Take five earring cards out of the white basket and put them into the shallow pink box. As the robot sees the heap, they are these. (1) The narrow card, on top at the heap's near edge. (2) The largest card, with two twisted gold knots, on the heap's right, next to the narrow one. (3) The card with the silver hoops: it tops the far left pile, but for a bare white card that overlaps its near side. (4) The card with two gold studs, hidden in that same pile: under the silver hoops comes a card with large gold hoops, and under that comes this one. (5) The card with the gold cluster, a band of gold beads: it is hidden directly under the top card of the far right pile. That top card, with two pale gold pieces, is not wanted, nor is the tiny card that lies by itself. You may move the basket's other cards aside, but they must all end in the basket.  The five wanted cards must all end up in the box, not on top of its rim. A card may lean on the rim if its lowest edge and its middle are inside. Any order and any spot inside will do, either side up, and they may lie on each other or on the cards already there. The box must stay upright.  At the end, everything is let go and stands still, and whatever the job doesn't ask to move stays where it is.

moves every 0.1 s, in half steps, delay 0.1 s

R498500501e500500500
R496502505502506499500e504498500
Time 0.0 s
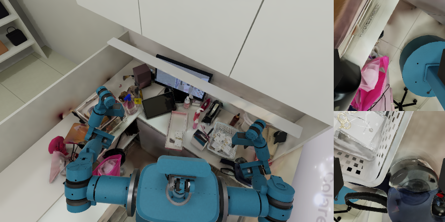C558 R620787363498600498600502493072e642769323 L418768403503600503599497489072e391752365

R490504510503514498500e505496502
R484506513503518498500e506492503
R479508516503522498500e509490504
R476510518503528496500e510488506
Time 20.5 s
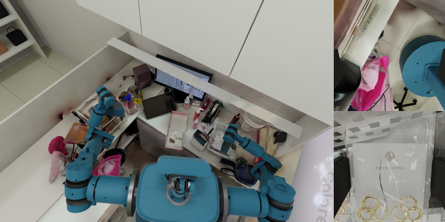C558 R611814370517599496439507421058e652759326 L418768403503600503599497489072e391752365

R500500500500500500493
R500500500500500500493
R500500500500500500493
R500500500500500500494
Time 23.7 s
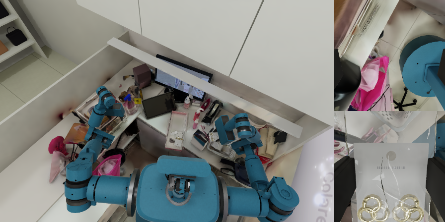C558 R573754367489598514519516403051e623740353 L418768403503600503599497489072e391752365

R416518551510476492500e434498509
R410522557512472489500e429496508
R410524561515470485500e426494507
R413522562518470483500e424492503
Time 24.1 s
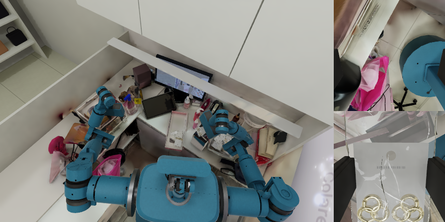C558 R555758379492598520539522410051e609739355 L418768403503600503599497489072e391752365

R417520560521470479500e427492500
R424516553522470478500e430492498
R435510548521472479500e438494496
R448504538517478481500e449494494
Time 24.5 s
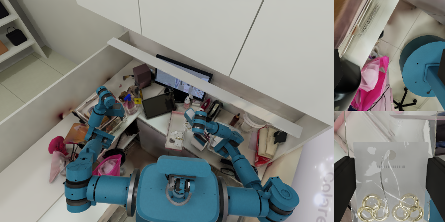C558 R537762394501593536564527428051e594738355 L418768403503600503599497489072e391752365

R461500529515484485500e460496495
R477500517509490491500e477498497
R491502505e493500499
hold
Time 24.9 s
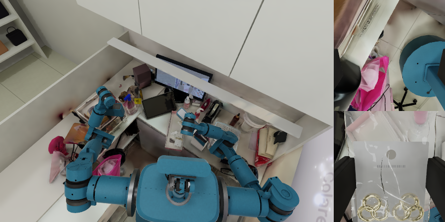C558 R532762398505590543571527435051e588737354 L418768403503600503599497489072e391752365

hold
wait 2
R493512499497498499500e499500498
R475548496491492496500e492502498
R457594492483488491500e481502495
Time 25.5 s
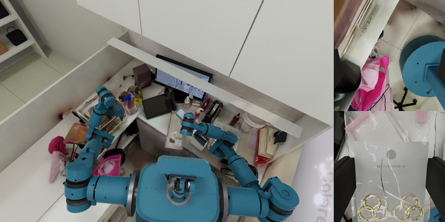C558 R529767398505591541573525436051e586737353 L418768403503600503599497489072e391752365

R450630489477488488500e472502490
R456650488476490486500e466504489
R467656491477494488500e463504486
R483646498482498492500e465506487
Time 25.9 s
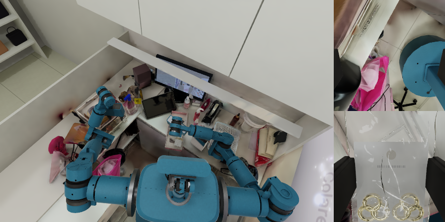C558 R520793396509596527579509439051e581738352 L418768403503600503599497489072e391752365

R497622504487502493500e472506486
R507590508493504495500e476504490
R504552507e487504493
R502520503e496502497
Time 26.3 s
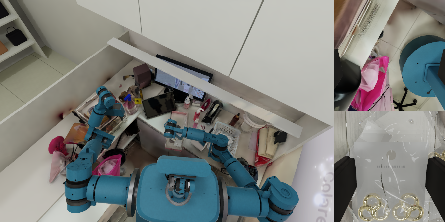C558 R519816397513597518579501438051e576738349 L418768403503600503599497489072e391752365

hold
hold
hold
hold
R500500500500500500514
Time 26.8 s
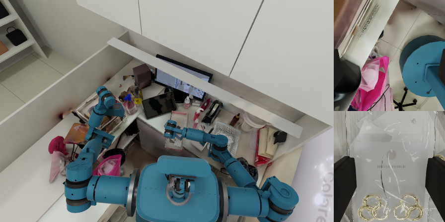C558 R519818397513597518579501438051e575739349 L418768403503600503599497489072e391752365

R500500500498500501509
hold
hold
hold
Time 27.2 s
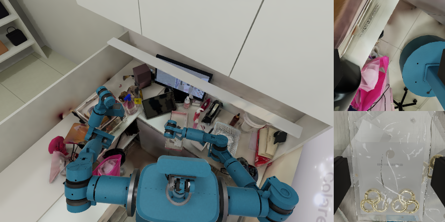C558 R519818397513598518579500438061e575739349 L418768403503600503599497489072e391752365

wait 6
R497494499e504500503
R492478498498502508500e512500505
R486458499495504516500e525500509
R486438503495504519500e531500510
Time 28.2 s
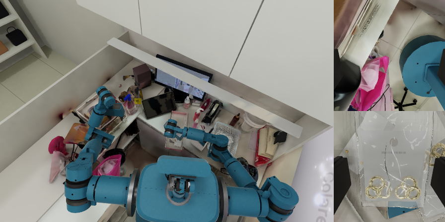C558 R517815395509598515578503438061e577739349 L418768403503600503599497489072e391752365

R483418507493504524500e534500511
R486400512494506531500e542500513
R497388520498508533500e546502513
R509384525500510532500e545502511
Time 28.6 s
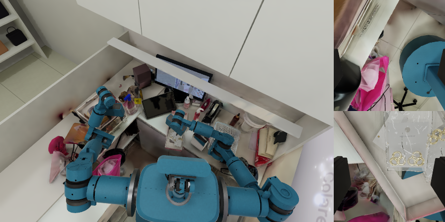C558 R514797397490599511574515435061e584739352 L418768403503600503599497489072e391752365

R517386527501510531500e542502509
R525392529502508529500e536502507
R531408526502508524500e531502506
R527430519503506519500e524502503
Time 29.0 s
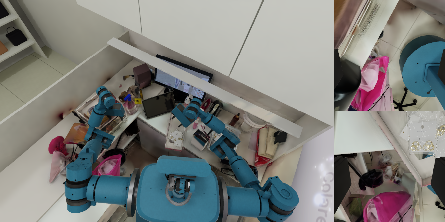C558 R518773403470594513565530430061e592739354 L418768403503600503599497489072e391752365

R517458511502504512500e514502501
R507486505e505500502
R501498502
hold
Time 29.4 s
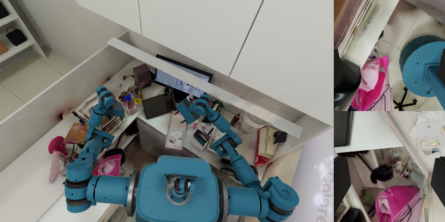C558 R521766405463592515561536429061e596740354 L418768403503600503599497489072e391752365

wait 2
R515498494497500499500e508500502
R554490477490502499500e534502504
R603478454483504498500e567506502
R646468437480504497500e595508498
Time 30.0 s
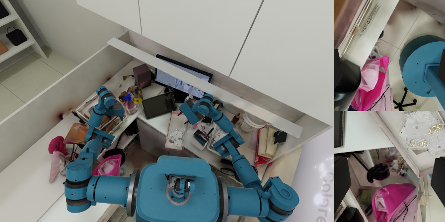C558 R530764401464593510560531427061e601740354 L418768403503600503599497489072e391752365

R678464424481504495500e612508492
R694462417485504490500e618504485
R693466416490502485500e612502479
R678472424496502484500e599500477
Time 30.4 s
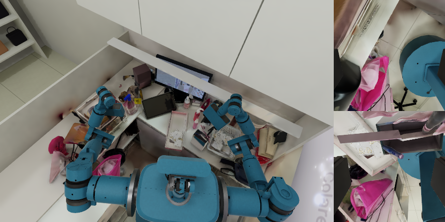C558 R567757383470596498561517422061e622742352 L418768403503600503599497489072e391752365

R641480440499502487500e579500477
R585488464501500490500e547498485
R532496487e518498495
R505498497
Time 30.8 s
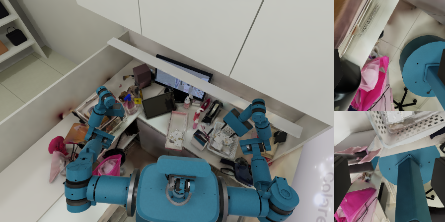C558 R592753373479598498561511422061e637742348 L418768403503600503599497489072e391752365

R500500500
hold
hold
R498510505499502498500e503504496
R495542519500504496500e508514489
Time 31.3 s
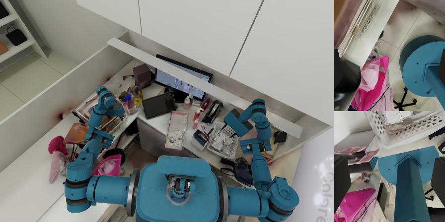C558 R592753373479598498561511422061e637742348 L418768403503600503599497489072e391752365

R493584533499506489500e514526476
R500622541499506482500e517534470
R512646546505502476500e519540464
R525656541508496473500e519540460
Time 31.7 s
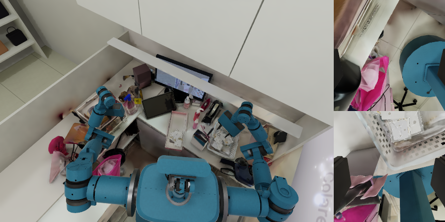C558 R591772381488599500560507420061e640747344 L418768403503600503599497489072e391752365

R534648529508492473500e516536463
R535622517505490476500e513530470
R524576507503492485500e507518480
R512530500501496493500e502508492
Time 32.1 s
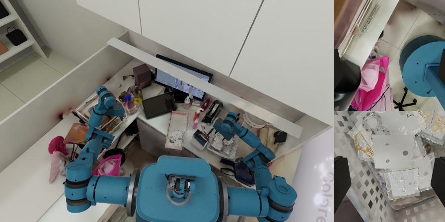C558 R597800387506600506565501424061e643753337 L418768403503600503599497489072e391752365

R502506499
hold
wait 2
R501514502e507500496
R502540503502500503500e518502488
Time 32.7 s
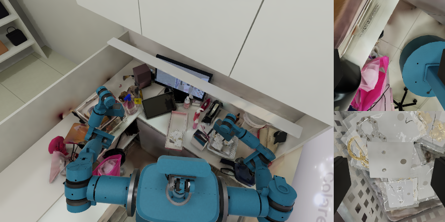C558 R597803388507600506566500425061e644754336 L418768403503600503599497489072e391752365

R505546502e521502484
R506524499e510502492
R503504498
hold
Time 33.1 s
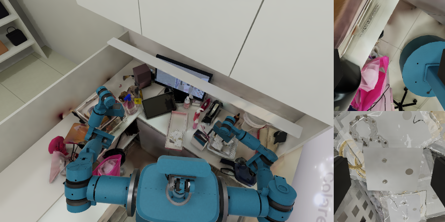C558 R598809388506600507566501425061e646754334 L418768403503600503599497489072e391752365

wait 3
R501502502
R501504502
R500504500
R500504500
R500506500
R500506500
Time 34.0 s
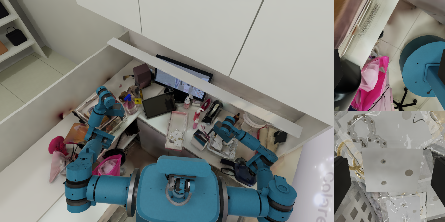C558 R598810388506600507566501425061e646755334 L418768403503600503599497489072e391752365

R501506502
R501504502e493512495
R500502500e491512496
hold
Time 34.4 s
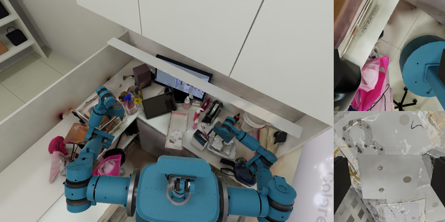C558 R599811388506600507566501425061e646756333 L418768403503600503599497489072e391752365

hold
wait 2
R500504500
R498506501
R500510500
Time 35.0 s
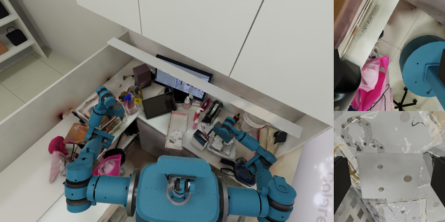C558 R599811388506600507566501425061e645757333 L418768403503600503599497489072e391752365

R500512500
R500508500
hold
hold
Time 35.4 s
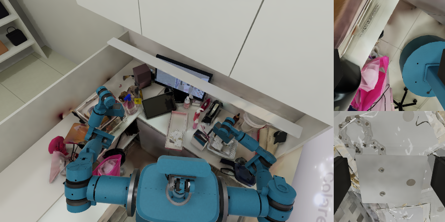C558 R599813388506600507566501424061e645757332 L418768403503600503599497489072e391752365

R500500500500500500495
R500500500500500500495
R500500500500500500493
R500500500500500500493
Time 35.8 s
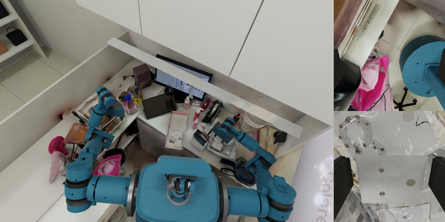C558 R599813388506600507566501424055e645757332 L418768403503600503599497489072e391752365

R500500500500500500493
R500500500500500500493
R500500500500500500493
R500500500500500500493
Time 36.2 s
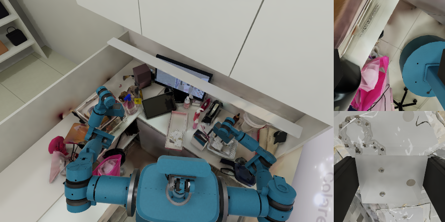C558 R599813388506600507566501424048e645757332 L418768403503600503599497489072e391752365

R500500500500500500494
R500500500500500500495
R500500500500500500495
R500494500500500500507
R500490500
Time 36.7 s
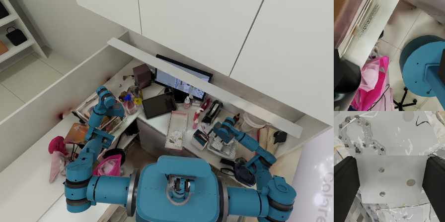C558 R599813388506600507566501424047e645757333 L418768403503600503599497489072e391752365

R500480500
R500474500
R499478503
R499490503
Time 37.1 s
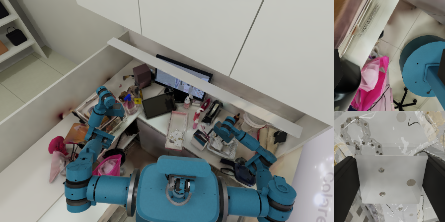C558 R599809388507600506566500425047e645756333 L418768403503600503599497489072e391752365

Re493506499
Re493506499
hold
hold
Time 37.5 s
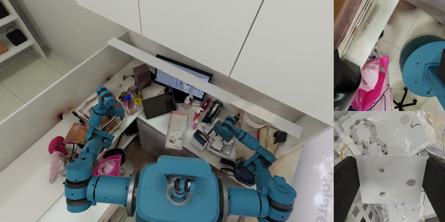C558 R599808388506600507566501425047e644756334 L418768403503600503599497489072e391752365

hold
R502500495500504500500e502500499
R505504484498514501500e508502493
R508508468497524502500e514502488
R511512457495532503500e521502484
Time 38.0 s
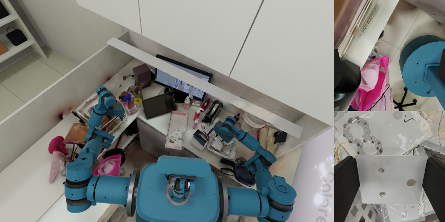C558 R599808386506600506559501420047e645756333 L418768403503600503599497489072e391752365

R513514449492534502500e526502481
R514512447491534500500e525502479
R514510451493532499500e523504480
R511508462496526500500e520502482
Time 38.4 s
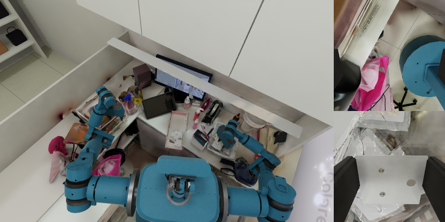C558 R601811376505600499537497407047e650757329 L418768403503600503599497489072e391752365

R507506476497516499500e514502488
R503502489500506500500e506500494
hold
hold
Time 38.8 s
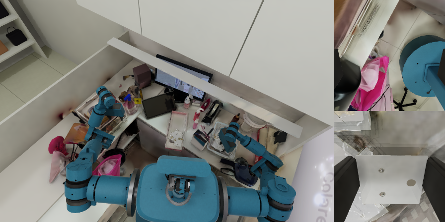C558 R603812371505600497527496404047e653757327 L418768403503600503599497489072e391752365

hold
hold
R500500500500500500514
R500500500500500500511
hold
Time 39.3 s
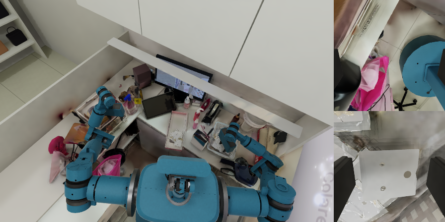C558 R603812371505600497527496404057e653757327 L418768403503600503599497489072e391752365

hold
hold
hold
R500488500
R500476500
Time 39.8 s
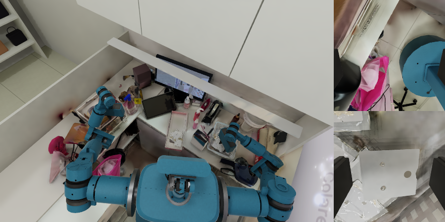C558 R603812371505600497527495404059e653757327 L418768403503600503599497489072e391752365

R501480502
R499492503
hold
hold
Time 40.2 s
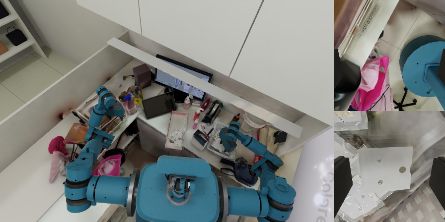C558 R603809371505600496527495404059e652756328 L418768403503600503599497489072e391752365

hold
R501498513500508500500e492498507
R501496543501526497500e476496523
R499492576504548495500e457494538
R498490591504560495500e443490545
R496490584502558495500e440488545
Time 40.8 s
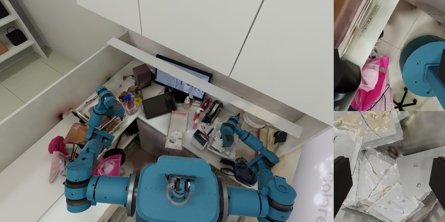C558 R603808382507600496501496400059e647755333 L418768403503600503599497489072e391752365

R496490566500550496500e446486539
R496494539501532497500e467490523
R497498515500512500500e487496510
R499498503
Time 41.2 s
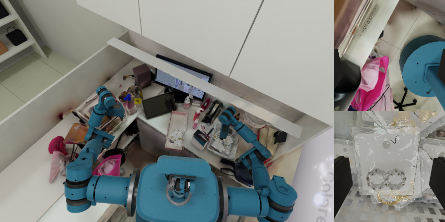C558 R603807393508600494470497405059e638753340 L418768403503600503599497489072e391752365

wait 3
R501504502
R501506502
R500508500
R500506500
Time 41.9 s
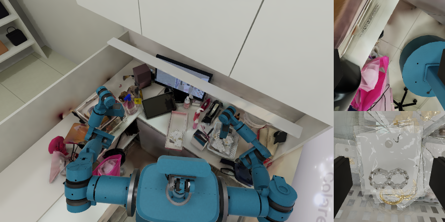C558 R603807394508600494469497405059e638753340 L418768403503600503599497489072e391752365

R500506500
R500506500e490512494
R500504500e490514494
R497506499
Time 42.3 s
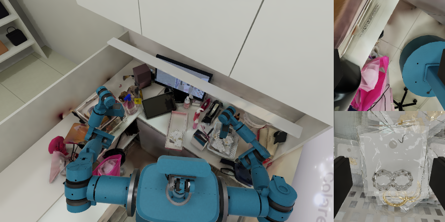C558 R603808394508600495470497405059e637754339 L418768403503600503599497489072e391752365

R500506500
R501504502501498502500
R500504500
R500506500
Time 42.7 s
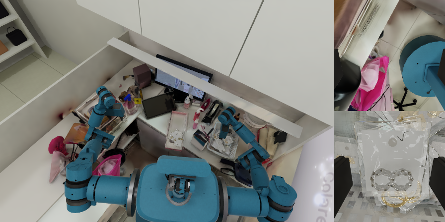C558 R603809394507600495470497405059e636755339 L418768403503600503599497489072e391752365

R500506500
R500504500
R500504500e491510496
Re489512497
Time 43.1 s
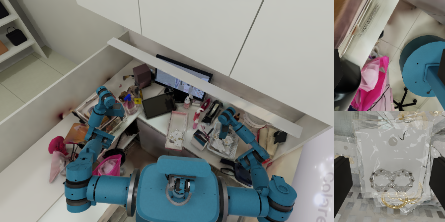C558 R603810394507600495470497405059e636756339 L418768403503600503599497489072e391752365

hold
hold
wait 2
R501506497
R502512495
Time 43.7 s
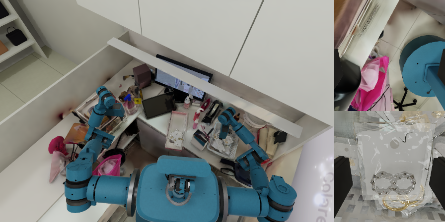C558 R603811394507600495470497405059e635757338 L418768403503600503599497489072e391752365

R502510495
R503508496
R502510499
R500506500
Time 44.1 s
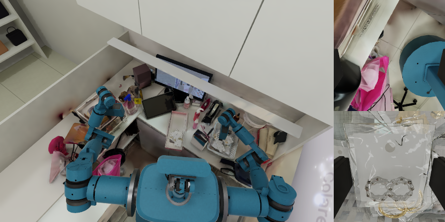C558 R603813394506600495470497405059e635758337 L418768403503600503599497489072e391752365

hold
R500500500500502500495
R500500500500502500495
R502500499500500500493
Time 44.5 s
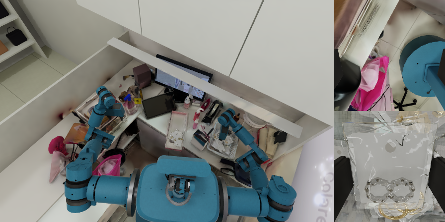C558 R603813394507600495470497405056e635758337 L418768403503600503599497489072e391752365

R500500500500500500493
R500500500500500500493
R500500500500500500493
R500500500500500500493
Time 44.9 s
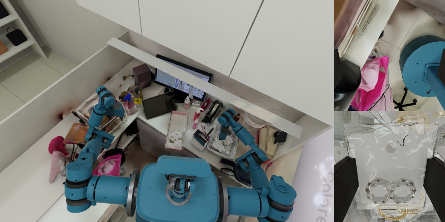C558 R603813394507600495470497405048e635758337 L418768403503600503599497489072e391752365

R500500500500500500493
R500500500500500500495
R500500500500500500507
R500496500
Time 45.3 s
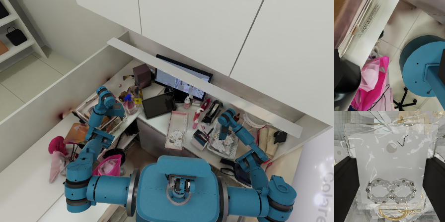C558 R603813394507600495470497405047e635758337 L418768403503600503599497489072e391752365

R500490500
R500482500
R500474500
R501478502
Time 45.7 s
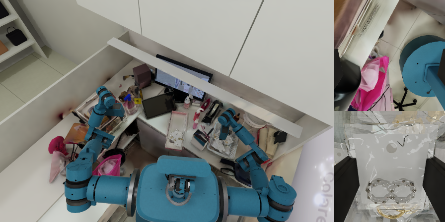C558 R604810393507600494470497405047e635758337 L418768403503600503599497489072e391752365

R499490503
Re491504500
Re490506499
hold
